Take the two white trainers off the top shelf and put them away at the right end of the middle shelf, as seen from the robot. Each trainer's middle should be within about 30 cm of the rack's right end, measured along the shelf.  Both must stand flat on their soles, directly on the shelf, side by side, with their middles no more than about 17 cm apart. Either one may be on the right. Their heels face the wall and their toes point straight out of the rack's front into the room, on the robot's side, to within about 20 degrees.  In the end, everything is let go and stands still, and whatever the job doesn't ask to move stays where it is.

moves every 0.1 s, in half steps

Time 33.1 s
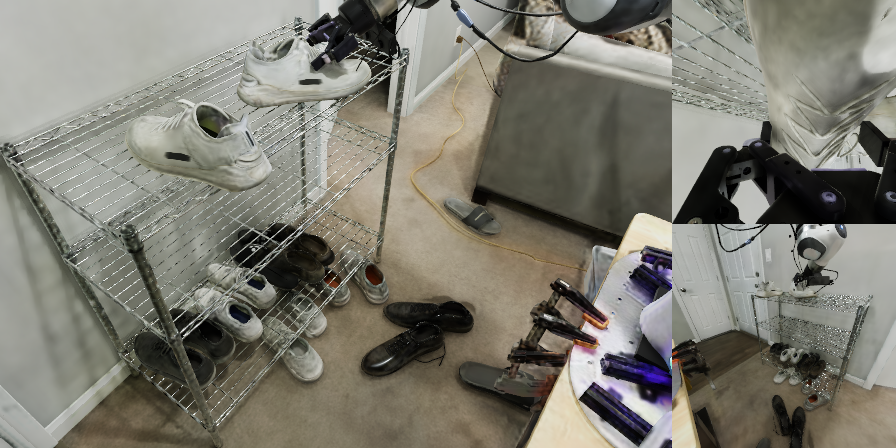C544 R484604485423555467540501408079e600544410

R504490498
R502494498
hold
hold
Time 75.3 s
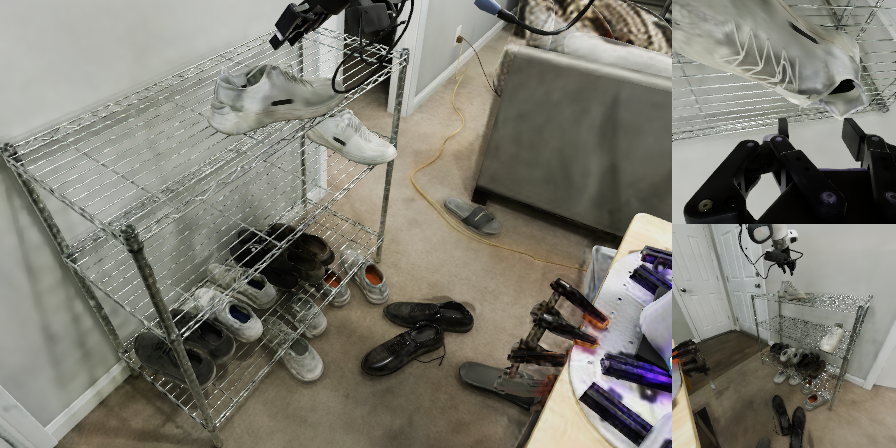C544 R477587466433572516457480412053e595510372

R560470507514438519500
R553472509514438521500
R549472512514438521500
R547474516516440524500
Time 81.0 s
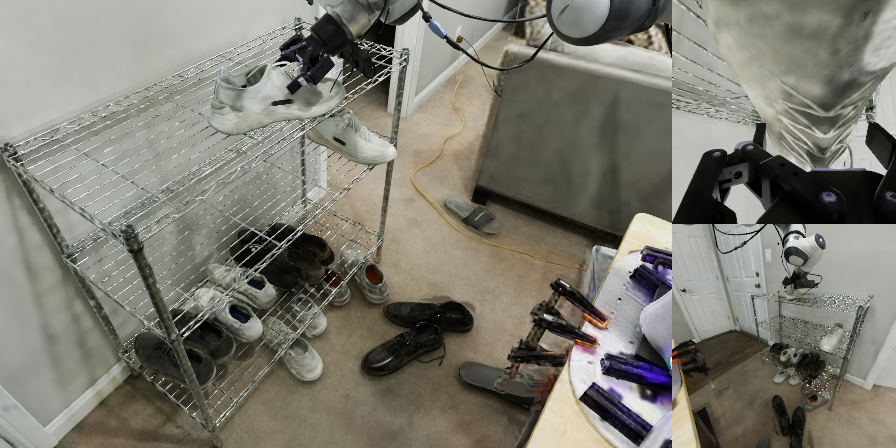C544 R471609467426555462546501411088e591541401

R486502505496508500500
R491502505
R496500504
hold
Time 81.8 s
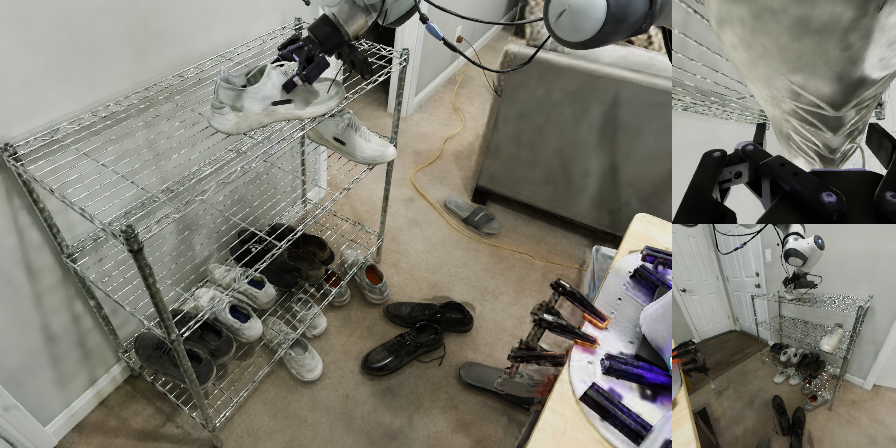C544 R469609468424554464543499410088e590542401

hold
hold
hold
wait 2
R502500500500498500460
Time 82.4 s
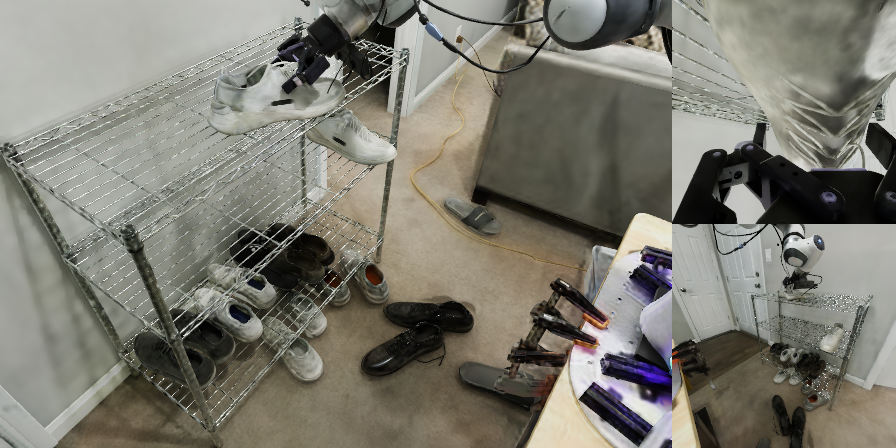C544 R469609468425555464543500410087e590542401

R502500498500498500460
R502500498500498500460
R502500500500500500460
R502500500500500500460
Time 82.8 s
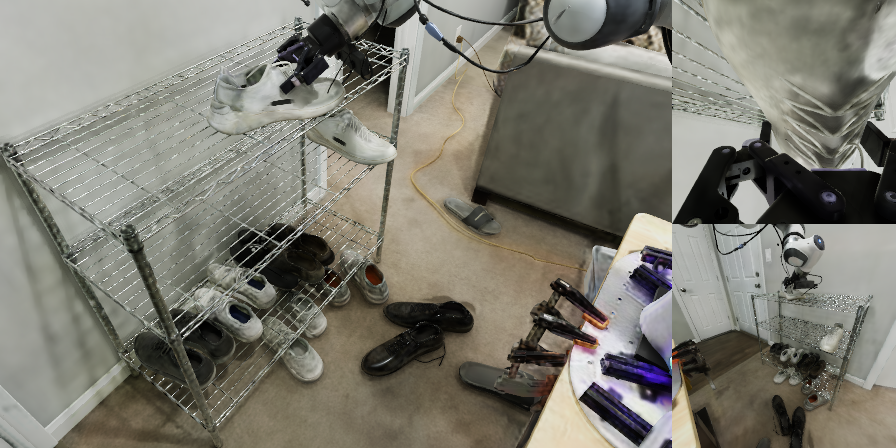C544 R469609468425555463543500410080e590542401

R502500500500500500460
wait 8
R506476497
R511452493
R511452493
R509454491
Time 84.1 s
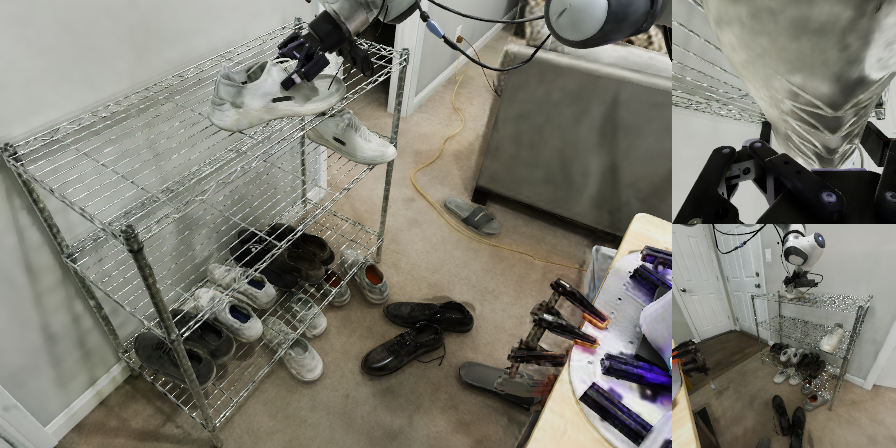C544 R469607468424555464543500410080e590541401

R507464487
R505474484
R505480484
R505482484
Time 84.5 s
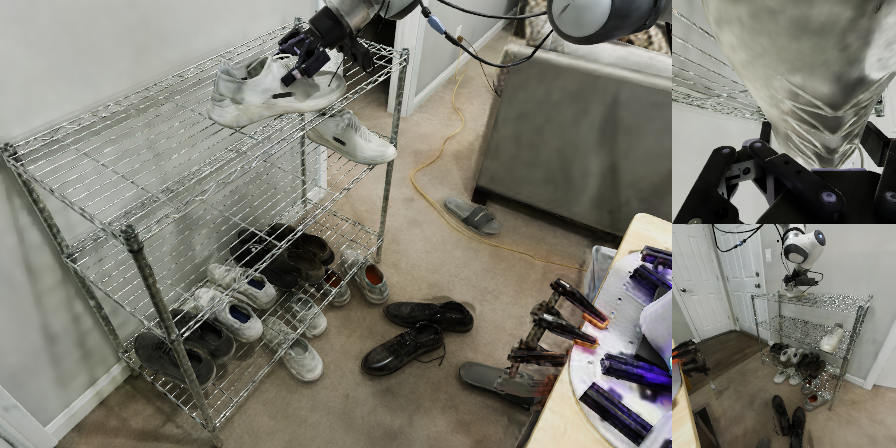C544 R470605468424555464543500410080e591540401

R505482486
R503484490
R501490492
R500498496
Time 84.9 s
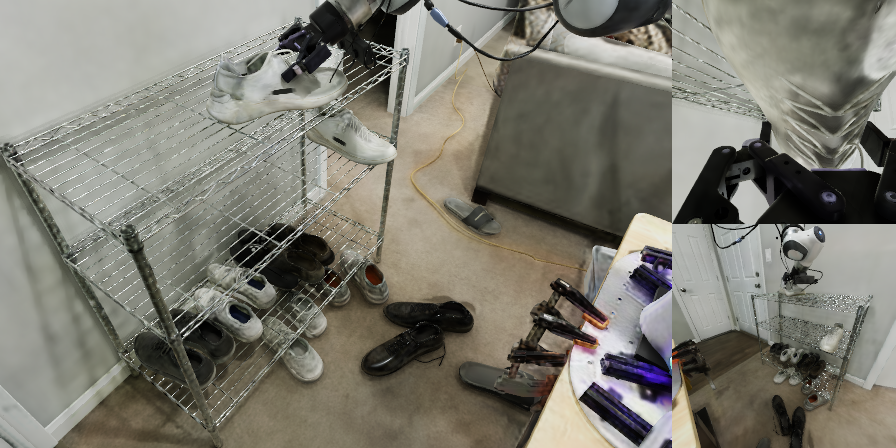C544 R470602467424554464543499410080e591537400

R500504498
R500506502
R500506504
R498504504
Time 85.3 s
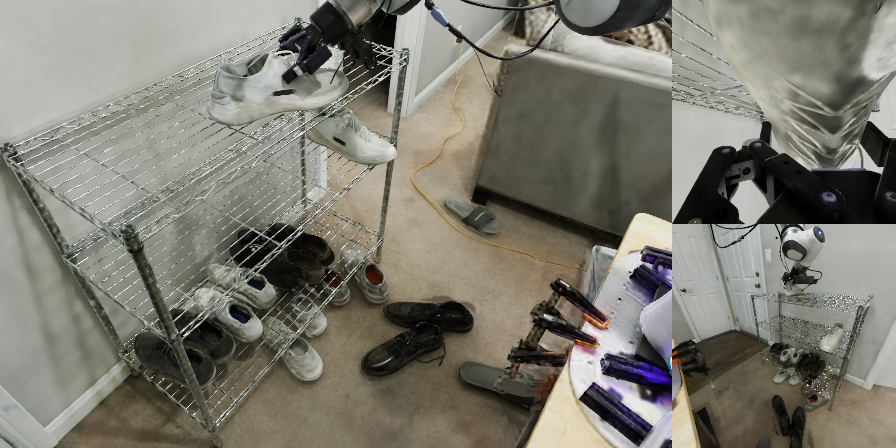C544 R470603466425555463543499410080e592536399

R498502504
R498500504
R496500504
R496500504
R496500504
R523500492
R550500478502502502490
R577500467502504502490
R575494467
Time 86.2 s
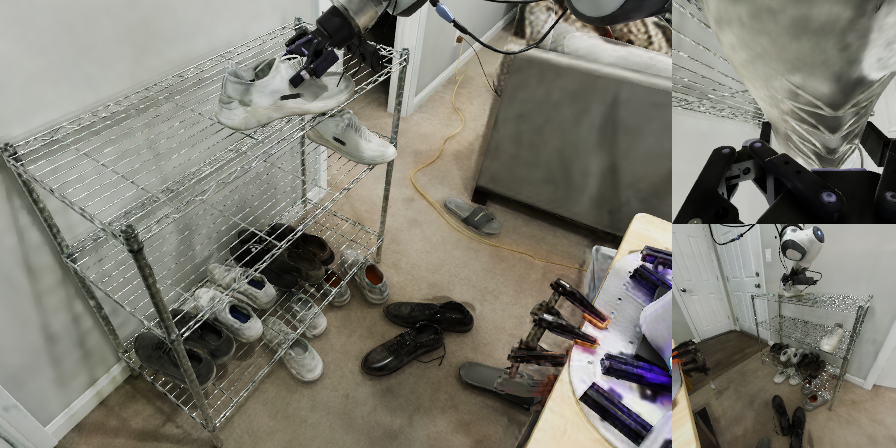C544 R475605465426556463543498410080e593532398

R584488457502506504490
R589484452501508506490
R597488447501508506490
R583488453501508506490
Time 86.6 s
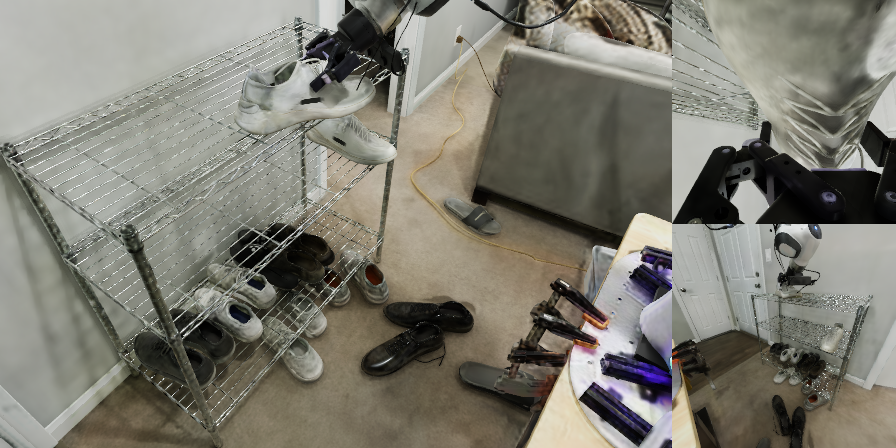C544 R485604461425556464542498409080e598523394

R587488452501508506490
R589488452503508506490
R597490449503510506490
R582488457504510504490
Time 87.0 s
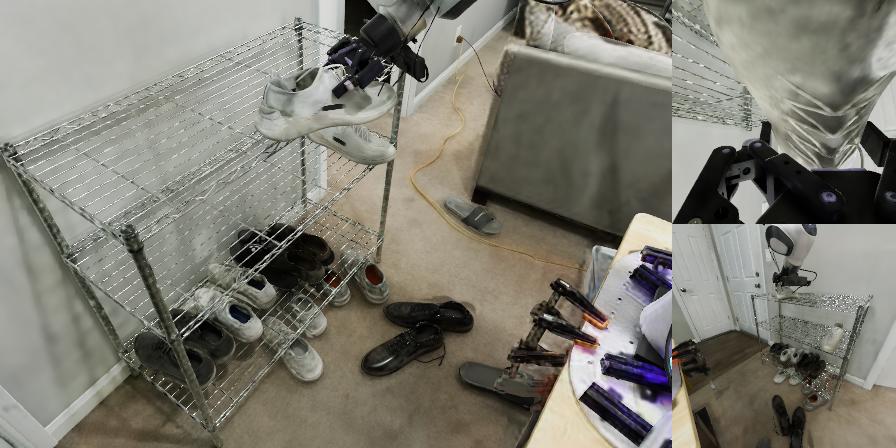C544 R497604454424556465540497408080e604513389

R588492460504510504490
R590494462504510504490
R598500461505512507490
R583498469505512507490
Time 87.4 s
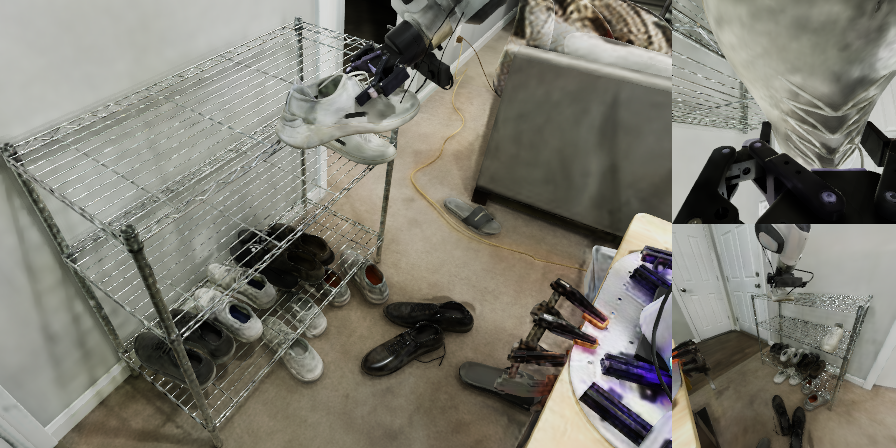C544 R507605449424556467538497407080e610507384

R578516479505514507490
R573532489505518507490
R575550495504520504490
R562542500504518504490
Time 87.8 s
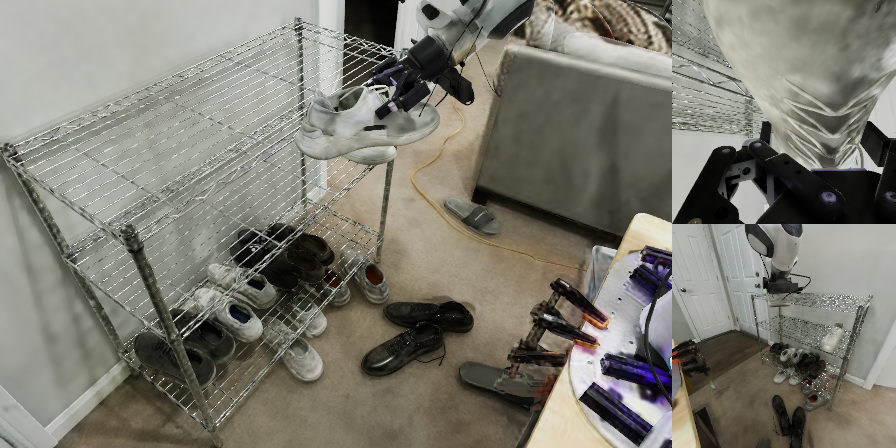C544 R518612446421555472531497405080e614503381

R551550511504518504490
R540556520506520505490
R537568529508522505490
R530562527506518505490
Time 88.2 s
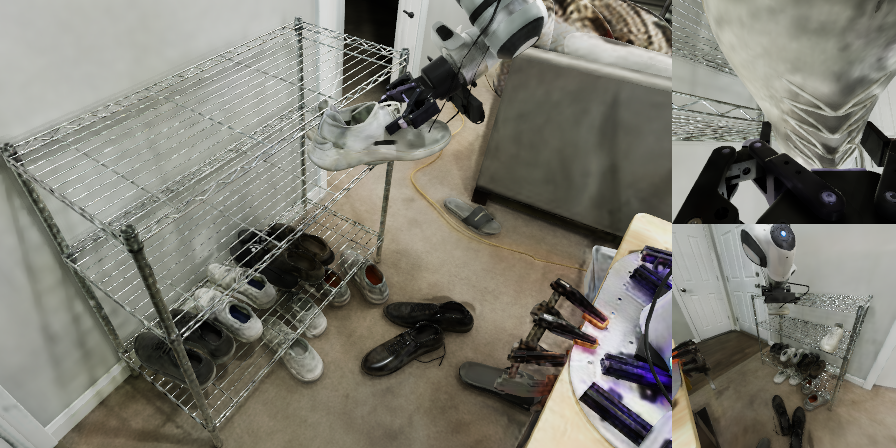C544 R523619447419555478524497403080e614503382

R529572531506518503490
R531578537506520503490
R532586541506522503490
R529570537506518503490
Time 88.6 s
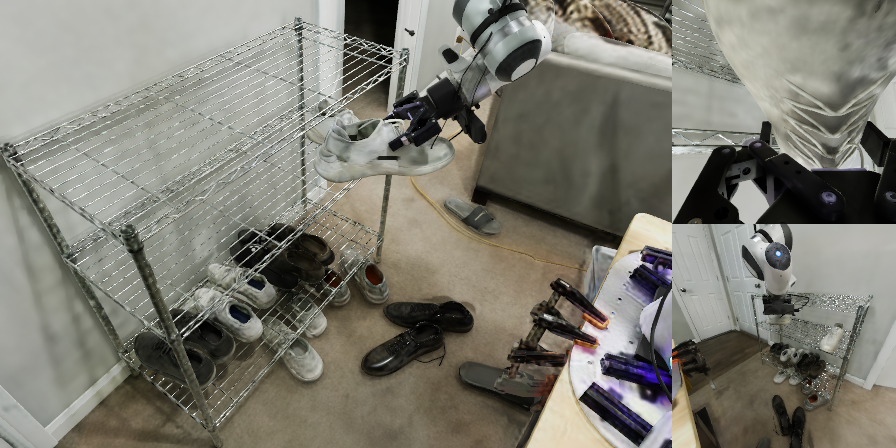C544 R527631450418555486515497401080e611507387

R529574537506518503490
R531578539506520501490
R532584545508522501490
R527572539508518501490e490536539
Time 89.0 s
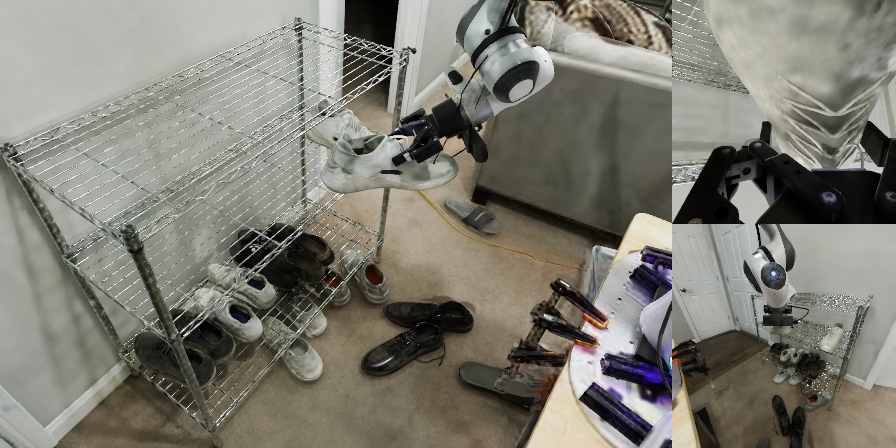C544 R530641453417555491508497400080e609511391

R526576543506520501490e490542543
R524578550506522501490
R523586554508524501490
R518574548508520501490
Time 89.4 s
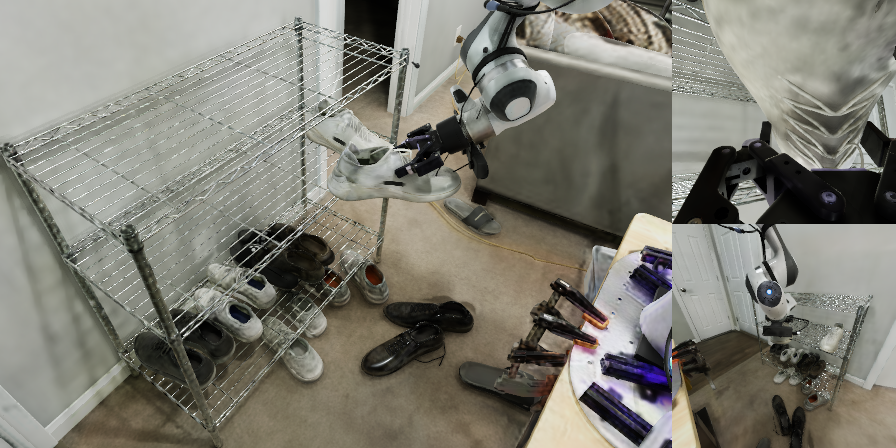C544 R535653457416554500498497400080e607518397

R511576555506524501490
R504578565506528499490
R501582574506534499490e463566531
R500566562506526499490e464556519
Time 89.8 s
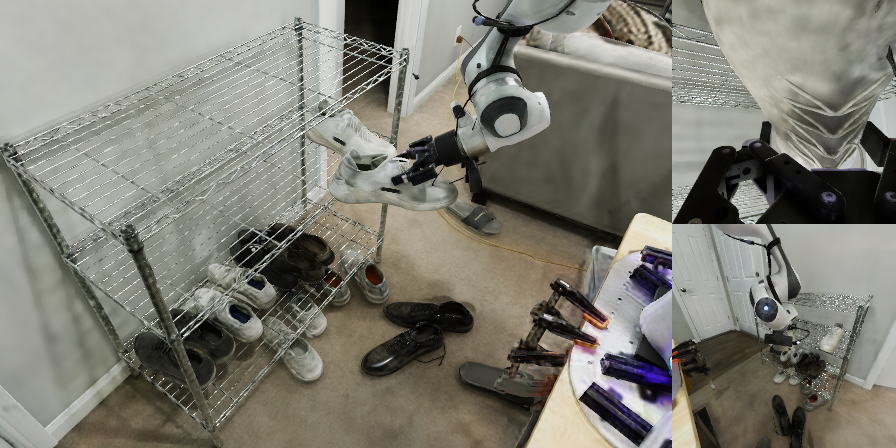C544 R535662464416554511485496401080e604525401

R490560569506530497490
R481554579507534495490
R476548584509534495490
R468542587509536495490
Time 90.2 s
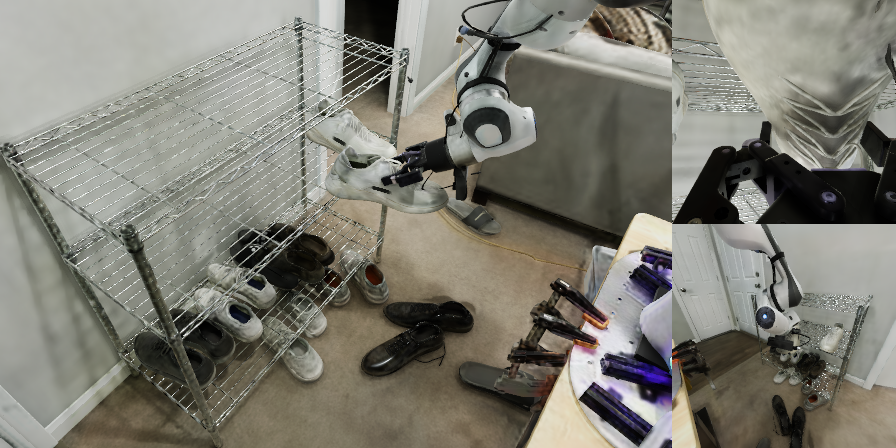C544 R532668472419553524470496405080e600532403

R464538591507536493490e435562486
R459534593507538493490e430564480
R454532592505534492490
R446530589503532492490
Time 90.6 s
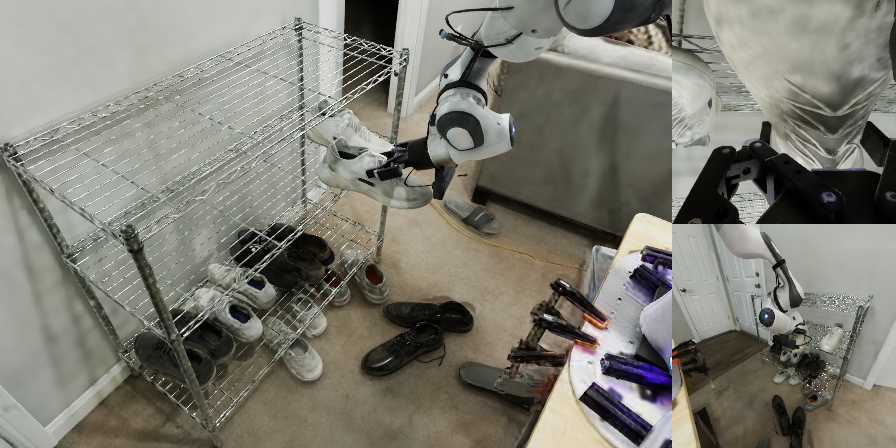C544 R526671482423553537456498410080e593538402

R444528591501530494490
R443526593501526494490e447590489
R441528593502522496490e451598492
R444528583503518494490
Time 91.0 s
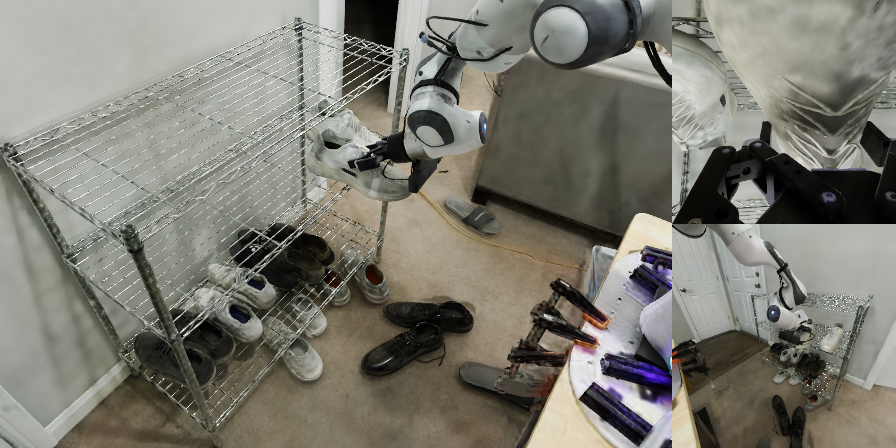C544 R515672494429553545445498416079e587548401

R437528577503514494490
R433528576503510494490
R439524571503508494490
R442526567503504494490
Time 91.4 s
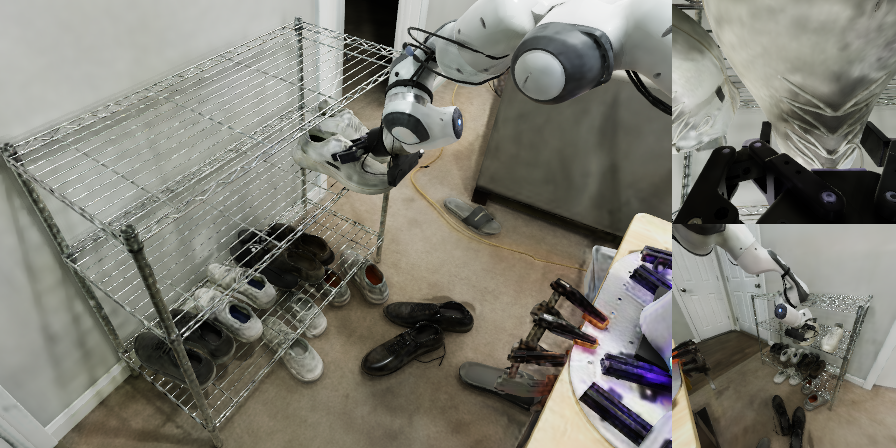C544 R505673503430553548442498418079e584560401

R448526560503504494490
R453526554503504494490
R458524546502504496490
R469522537
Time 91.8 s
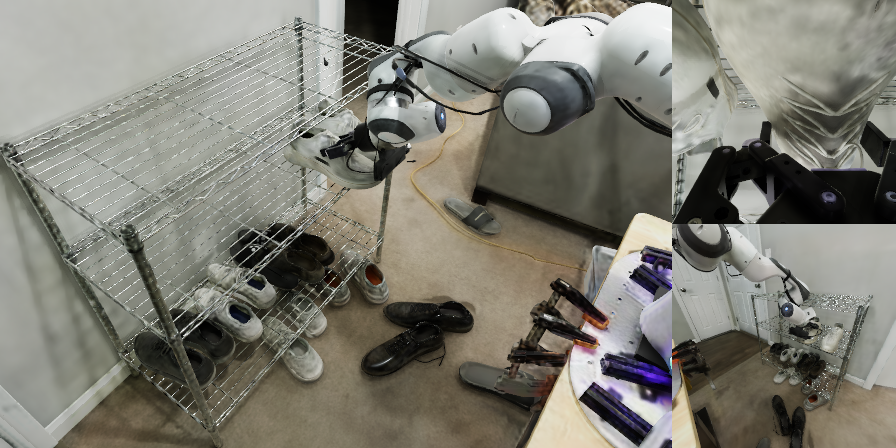C544 R498674509431554548442498418079e583572402

R477526530
R486530525502504496490
R492530523504504496490
R494530522504504496490
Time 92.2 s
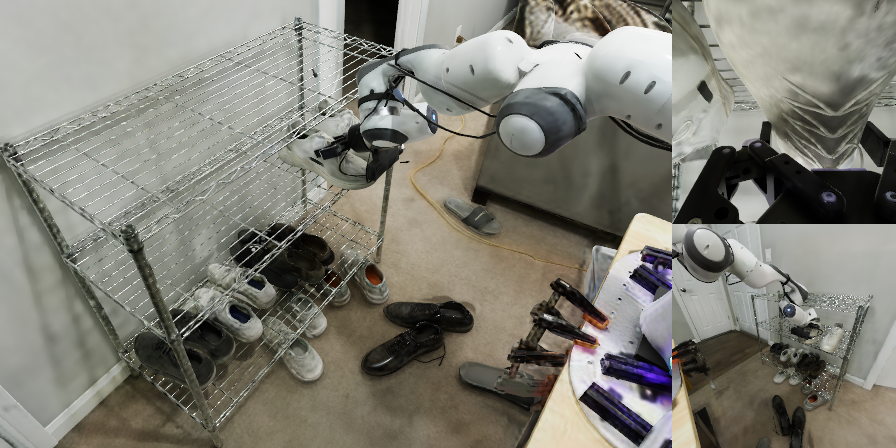C544 R495676511431554548442497419079e584581402

R496528522504504496490
R494526520504502496490
R494524518504502496490
R497520514504502496490
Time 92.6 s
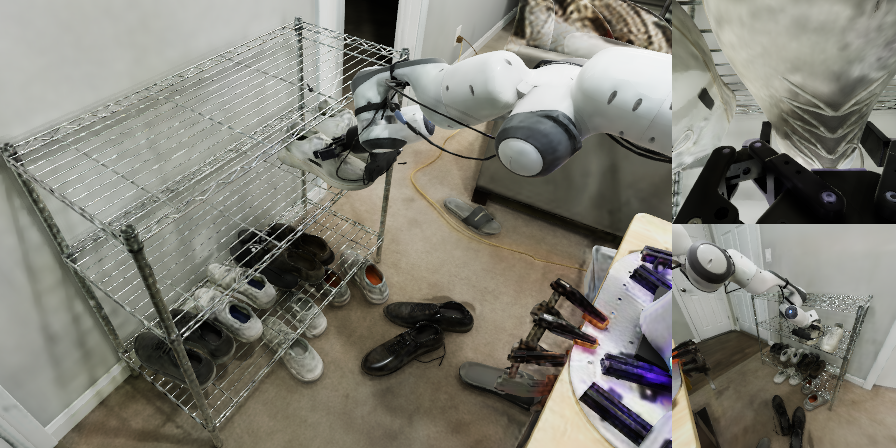C544 R494679513431555548442497419079e585588401

R497516508504502496490
R500512504504502496490
R500508504504502496490
R502506504504502496490
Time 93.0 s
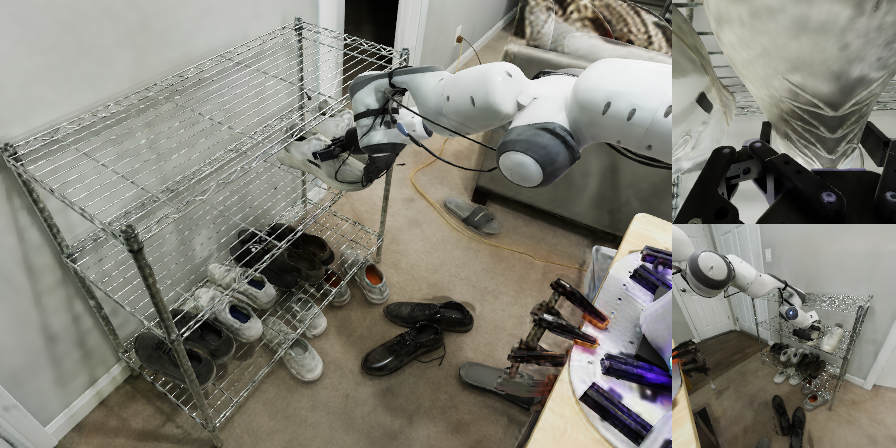C544 R493680514431554548442497419079e587592401

R504506504505502494490
R504508500504502496490
R502508498
R502504498
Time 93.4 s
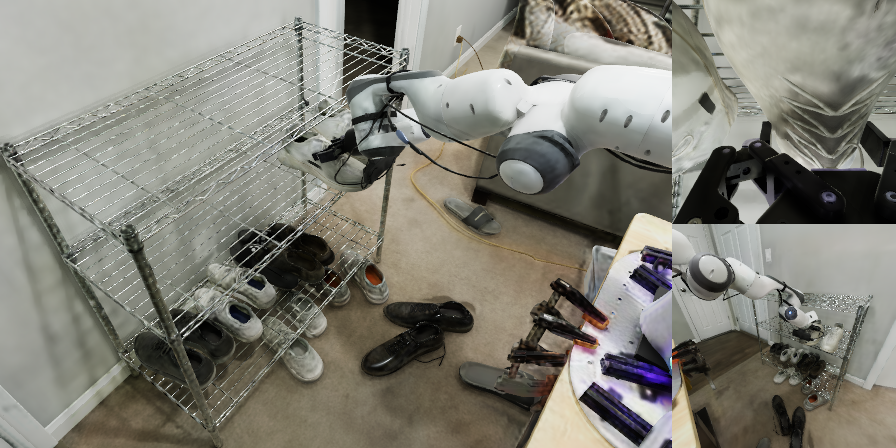C544 R493681514432555549441500419079e587595400

hold
hold
hold
hold
hold
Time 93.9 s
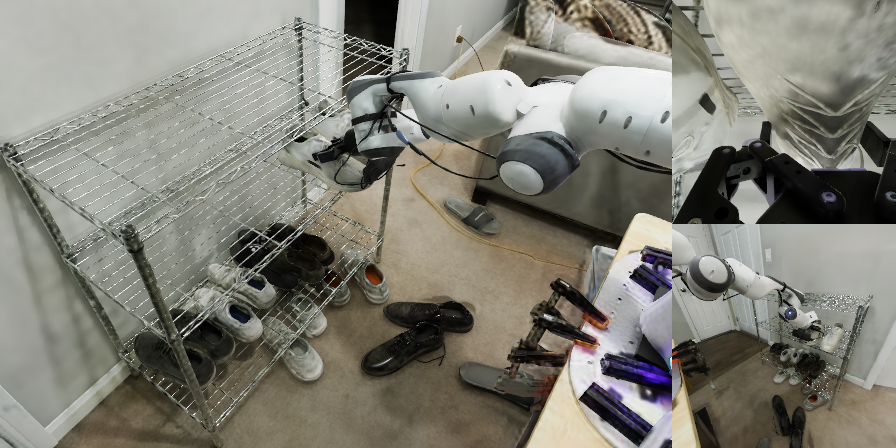C544 R493681514432555549441499419079e587595400

hold
hold
R502500502500500498514
R502500502500500498509
